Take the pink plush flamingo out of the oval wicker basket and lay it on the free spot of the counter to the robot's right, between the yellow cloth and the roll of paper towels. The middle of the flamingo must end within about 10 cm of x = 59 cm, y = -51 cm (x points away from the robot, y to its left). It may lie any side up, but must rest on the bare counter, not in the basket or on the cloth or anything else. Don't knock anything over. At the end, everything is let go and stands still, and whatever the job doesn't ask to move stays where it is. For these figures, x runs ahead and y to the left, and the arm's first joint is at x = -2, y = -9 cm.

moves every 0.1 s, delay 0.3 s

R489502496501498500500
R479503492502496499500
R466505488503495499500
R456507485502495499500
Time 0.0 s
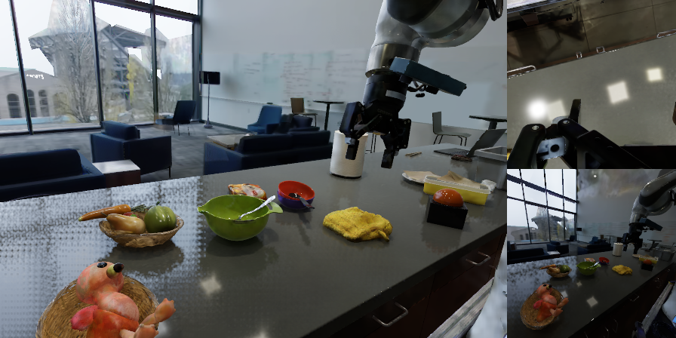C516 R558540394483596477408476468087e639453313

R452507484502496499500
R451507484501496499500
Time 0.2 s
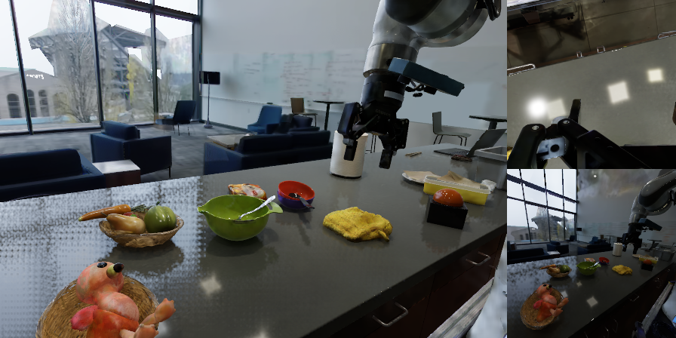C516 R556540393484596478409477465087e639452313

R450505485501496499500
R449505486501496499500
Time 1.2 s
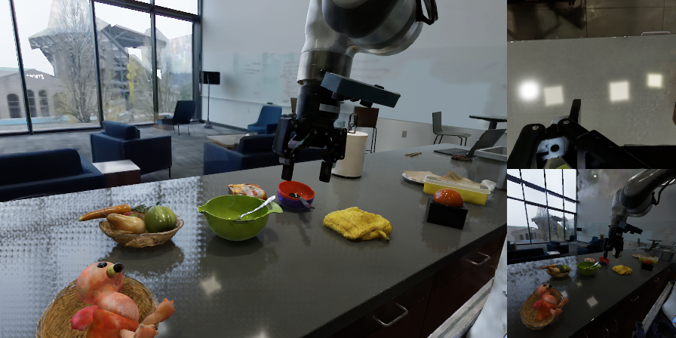C516 R524547381491598485416484448087e625443328

R449508484501496499500
R450509485502496499500
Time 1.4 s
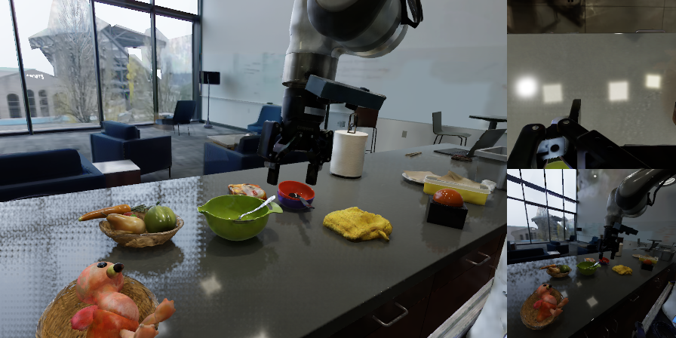C516 R519547380492599486417485446087e622442331

R450510487502496498500
R450510487503496498500
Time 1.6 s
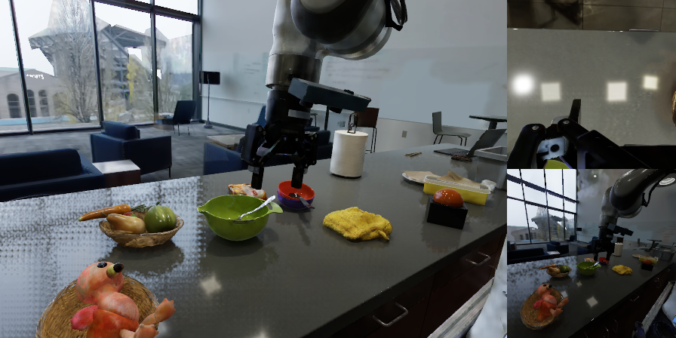C516 R512549377492599486419485444087e617440334

R450510487503496498500
R449511486503496499500
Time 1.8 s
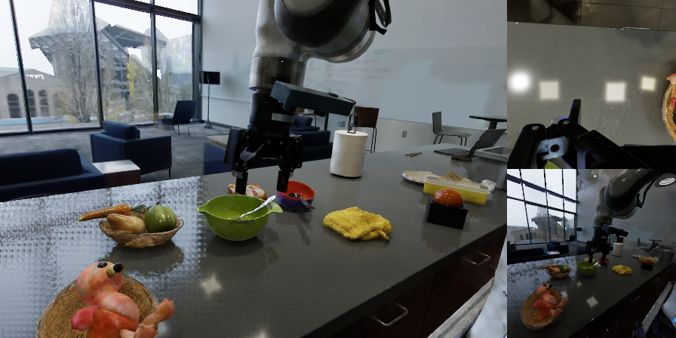C516 R504550374493599487421487441087e611439338

R449511486502496499500
R449512486502496499500
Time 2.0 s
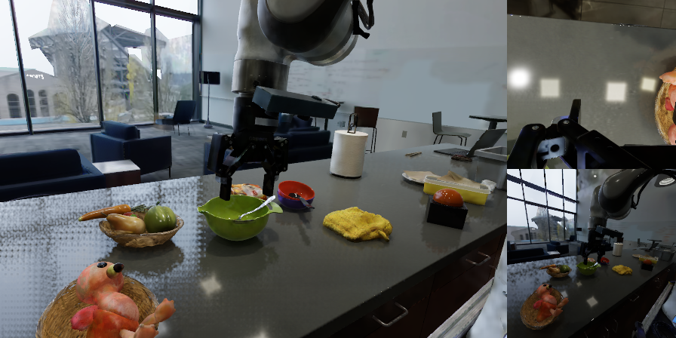C516 R498552372494599489422489438087e606439342

R449513486502495499500
R449513486502495499500
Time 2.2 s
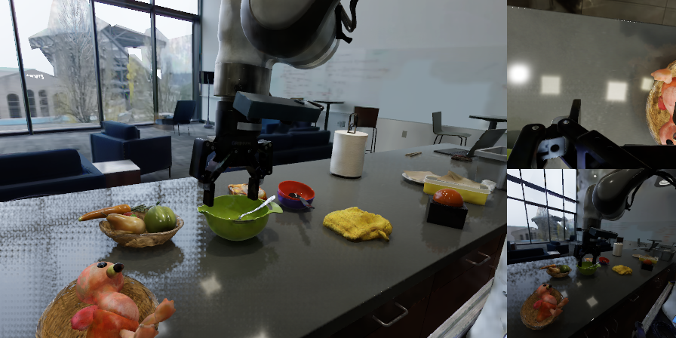C516 R493553370495599490424490436087e602439345

R449514485502496499500
R449514485502496499500
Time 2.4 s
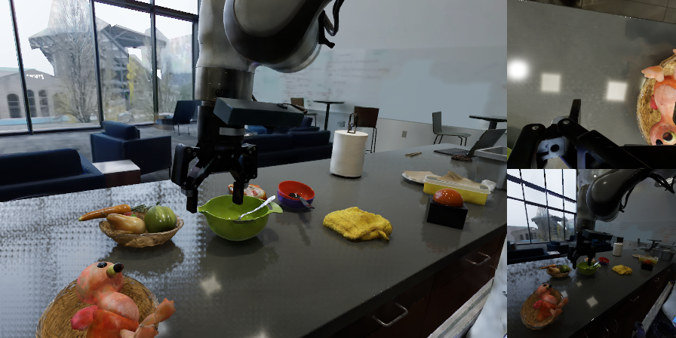C516 R487555368496600492426491434087e596440349

R449515484502496499500
R449516484502496499500
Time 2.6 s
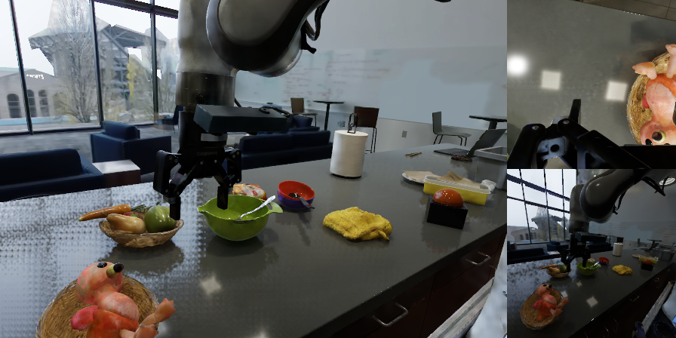C516 R479558366497600493428494430087e589442354

R451517484502496499500
R452518485502496498500
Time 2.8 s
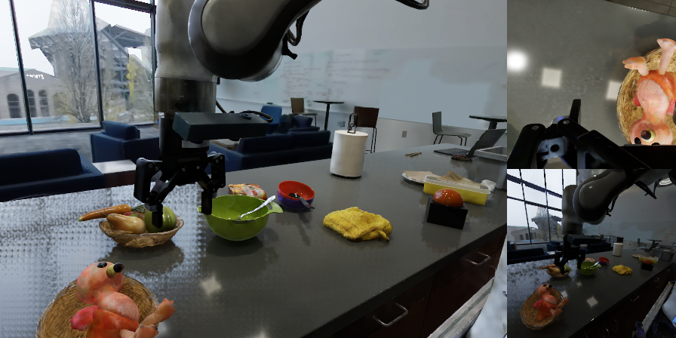C516 R472560363498600495431495428087e583444358

R465513491502498498500
R468512494502498498500
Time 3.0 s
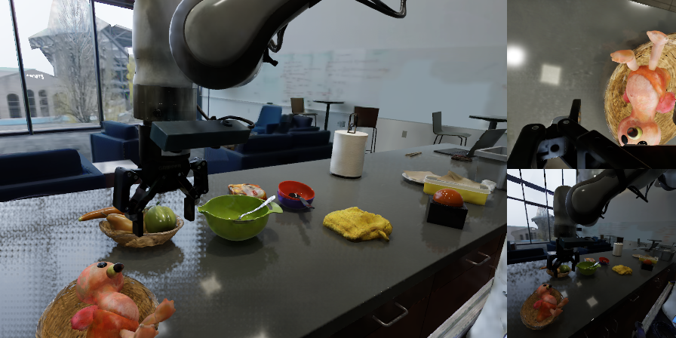C516 R466562361498600496433496426087e577447361

R472511496502499498500
R473510496503499498500
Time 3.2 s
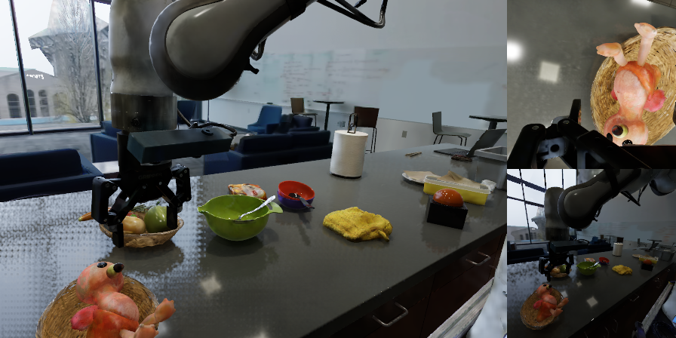C516 R460565358498600496435496424087e571451364

R479507497503500498500
R482507498
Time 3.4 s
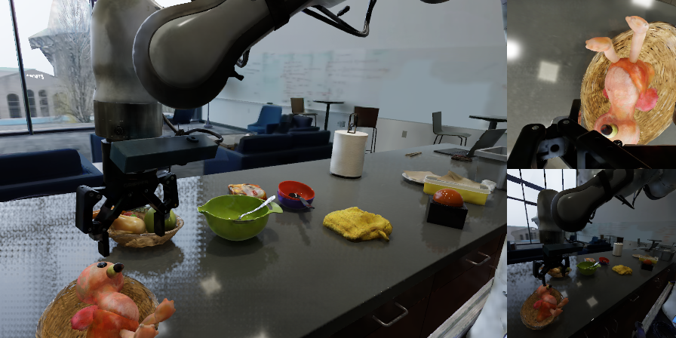C516 R456567357499600497436497423087e567453365

R484506499
R485505500
